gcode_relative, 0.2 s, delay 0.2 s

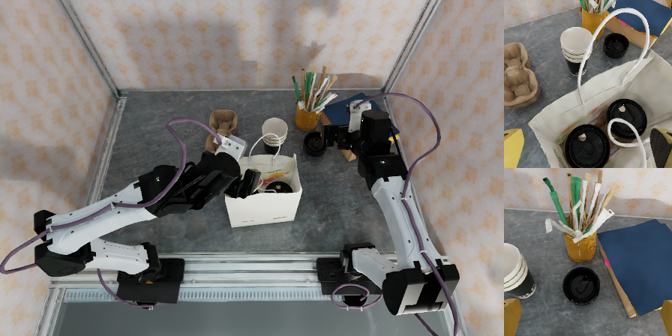R 347 -274 278, 85 8 -52, 9 -100 0, 92. L 195 24 322, 69 -41 -59, -49 -87 4, 82. Camera -176 -15 970, 49 1 -87, 0 -100 -1

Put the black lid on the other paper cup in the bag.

T1 G91 G1 X0.0 Y0.0 Z0.0 A0.0 B0.0 C0.0 S92.8
T2 G91 G1 X3.6 Y25.2 Z9.6 A0.0 B0.1 C0.1 S82.1
